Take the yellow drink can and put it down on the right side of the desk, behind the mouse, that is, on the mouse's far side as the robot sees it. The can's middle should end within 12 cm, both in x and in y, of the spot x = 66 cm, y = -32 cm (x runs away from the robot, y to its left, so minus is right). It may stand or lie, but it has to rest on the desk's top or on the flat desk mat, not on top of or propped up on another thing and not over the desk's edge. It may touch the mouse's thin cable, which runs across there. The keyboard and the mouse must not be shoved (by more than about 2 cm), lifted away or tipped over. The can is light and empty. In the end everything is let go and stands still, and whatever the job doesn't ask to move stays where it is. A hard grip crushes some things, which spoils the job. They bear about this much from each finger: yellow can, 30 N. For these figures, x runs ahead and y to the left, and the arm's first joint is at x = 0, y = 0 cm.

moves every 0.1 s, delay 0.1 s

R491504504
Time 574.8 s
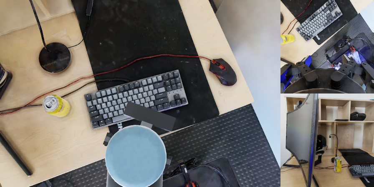C580 R502659245500600501594500466085

R482508508
R467515515
R458519520
R446525525
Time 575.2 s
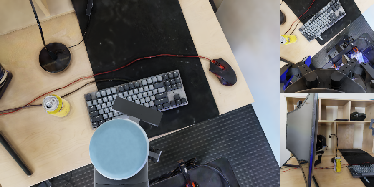C580 R494662249500600501594500466085

R441527527
R438529528
R439528528
R439529527
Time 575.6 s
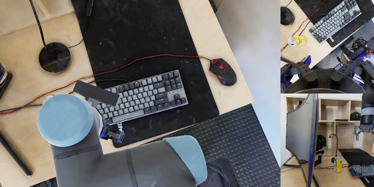C580 R473672259500600501594501466085

R439530527
R439533527
R440535527
R448535523
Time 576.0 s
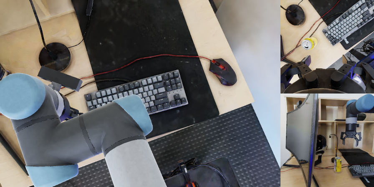C580 R451683269500600501594501466085

R455534520
R468529514
R476526510
R488515504
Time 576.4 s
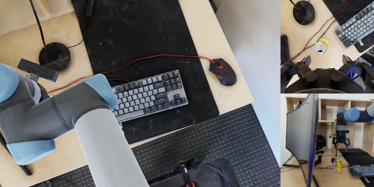C580 R436694277500600501594501466085

R495507501
hold
R500502499
R500502498
R500501499
R500501499
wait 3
R498511501499500500500
R496521503
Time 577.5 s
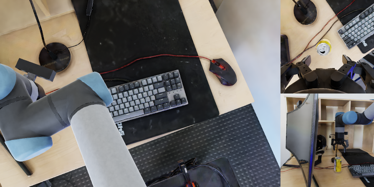C580 R434697277500600501594500466085

R494533504498500500500
R493537505
R495541503
R497541501
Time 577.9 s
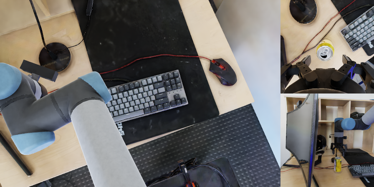C580 R432708279500600499594500466085

R499536499
R499531499
R500523499
R500518499
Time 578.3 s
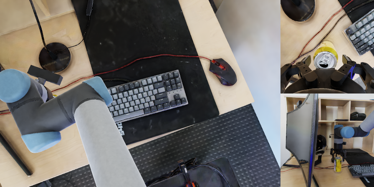C580 R431720279500600499594500466085

R500510499
R500505499
hold
hold
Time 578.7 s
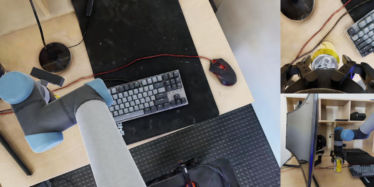C580 R431723279500600499594500466085

hold
R500500500500500500473
R500500500500500500473
R500499500500500500475
R500499500500500500490
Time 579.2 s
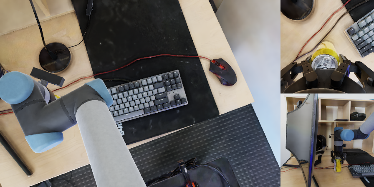C580 R431723279500600499594500466063

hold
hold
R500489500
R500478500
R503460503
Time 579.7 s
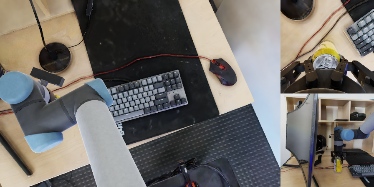C580 R432722279500600499594499466059

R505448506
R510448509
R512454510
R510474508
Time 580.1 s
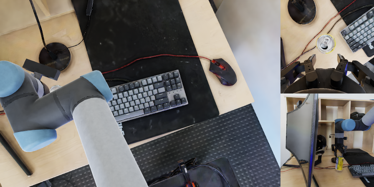C580 R434706280500600498594499466058

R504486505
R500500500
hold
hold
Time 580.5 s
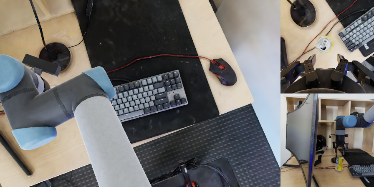C580 R435702281500600499594499466058

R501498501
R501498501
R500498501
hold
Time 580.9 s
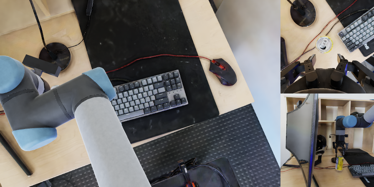C580 R435702281500600499594500466058

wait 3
R499499500500500500527
R498499499500500500527
R497498499500500500525
R496499498500500500513
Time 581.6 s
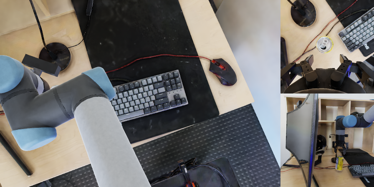C580 R435702281500600499594500466078

R496498498
R496499497
R497499498
R498500499
